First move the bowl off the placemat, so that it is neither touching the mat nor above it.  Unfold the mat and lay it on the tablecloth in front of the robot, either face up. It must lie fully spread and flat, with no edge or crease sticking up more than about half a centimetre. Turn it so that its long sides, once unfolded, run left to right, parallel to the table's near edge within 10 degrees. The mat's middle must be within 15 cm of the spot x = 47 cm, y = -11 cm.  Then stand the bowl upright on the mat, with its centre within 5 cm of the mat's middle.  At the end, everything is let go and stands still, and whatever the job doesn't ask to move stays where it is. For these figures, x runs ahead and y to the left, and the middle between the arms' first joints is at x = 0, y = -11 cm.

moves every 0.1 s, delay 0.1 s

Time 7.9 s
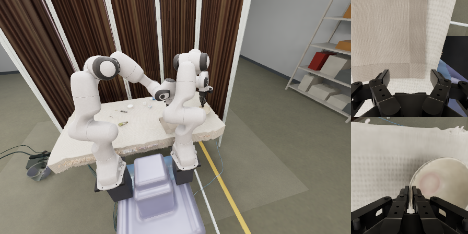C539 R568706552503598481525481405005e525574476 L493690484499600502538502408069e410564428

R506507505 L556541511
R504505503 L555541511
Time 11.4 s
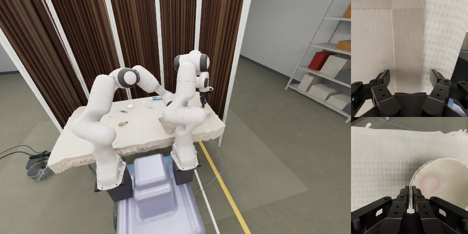C539 R569708553503598481525480405005e526577479 L514717486498600500538501408060e427586447

L505504501500499498460
L504503501500500499463
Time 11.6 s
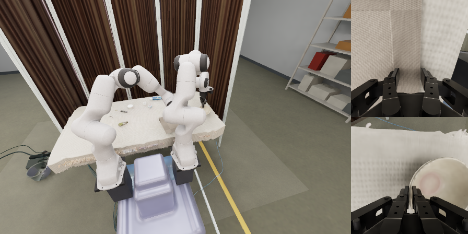C539 R569708553503598481525480405005e526576478 L515717486499600500539501408032e427586447

L502502501500500499473
L500504500500500500487
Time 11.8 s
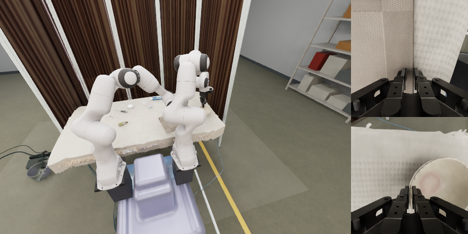C539 R569708553503598481525481405005e526576478 L515717487499600500539501408012e428586447

L500504500500500500490
L500504500500500500490
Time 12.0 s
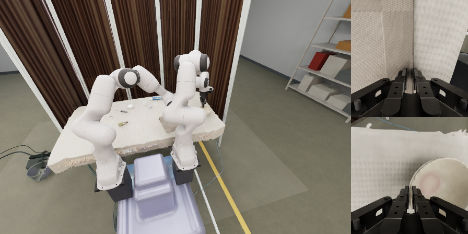C539 R570708553503598481525481405005e526576478 L515717487499600500539501408010e428586447

L500504500500500500490
L500504500
L500504500
L500504500
L500504500
L499492501
L498480503
L496466507
L494451511
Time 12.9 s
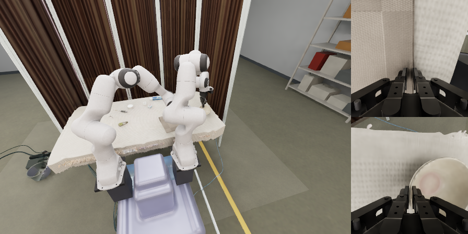C539 R570708553503598481525481405005e526576478 L516716487499600501539501408010e428586447

L488437516
L484427519
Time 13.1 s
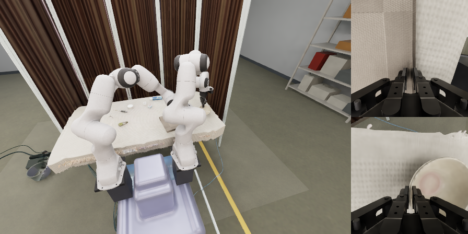C539 R570708553503598481525481405005e526576478 L516712490500600501540501408010e427585446

L480423521
L479423521498502501490
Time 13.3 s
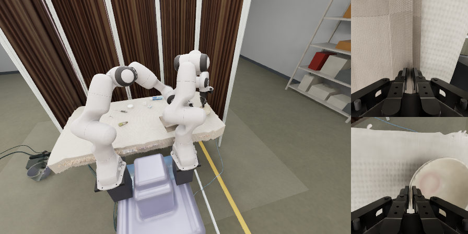C539 R570708553503598481525481405005e526576478 L515704494500600502541502409010e424582445

L483443510498503501490
L488463500497503500490
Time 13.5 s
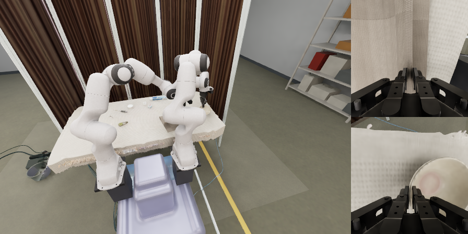C539 R570708553503598481525481405005e526576478 L513694499500600503541502409010e422578443

L493480491497503500490
L495489486496503500490
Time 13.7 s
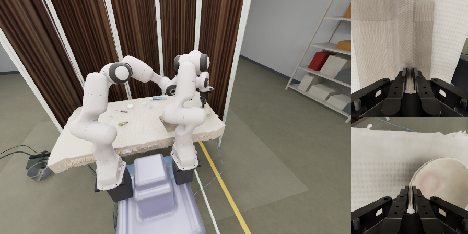C539 R570708553503598481525481405005e526576478 L512690502500600503541503409010e420576442

L495491486496502501490
L495491486496502501490
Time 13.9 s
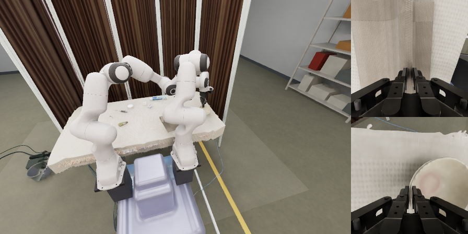C539 R570708553503598481525481405005e526576478 L512690501500600503541503409010e420576442

L494490489497502501490
L494490494
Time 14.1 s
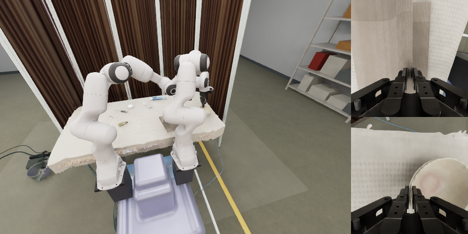C539 R570708553503598481525481405005e526576478 L512689499500600500540500408010e420576441

L493492497
L494495498
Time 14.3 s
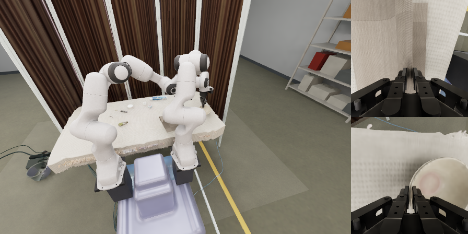C539 R570708553503598481525481405005e526576478 L512688499500600499539500408010e420575441

L495499498
L498502498
